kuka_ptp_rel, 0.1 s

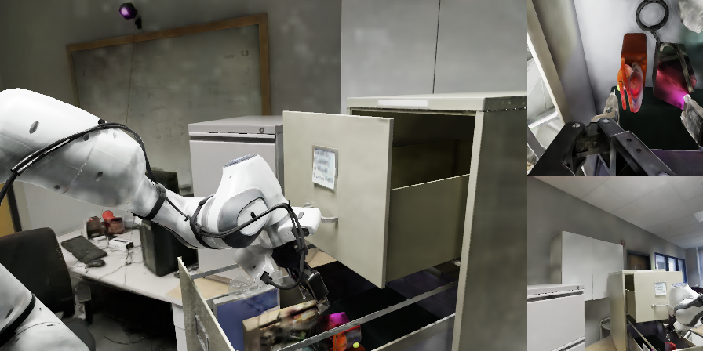R joints -6 -25 -25 -147 -32 146 25, 422 -272 362, 30 -31 -90, 57 82 -9, 65. Camera -182 -556 795, 81 54 -23, 55 -84 -3

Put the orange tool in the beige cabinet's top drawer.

PTP_REL {A1 -0.25, A2 0.38, A3 -0.08, A4 -0.36, A5 -0.29, A6 1.30, A7 0.73}
GRIP(64.7)
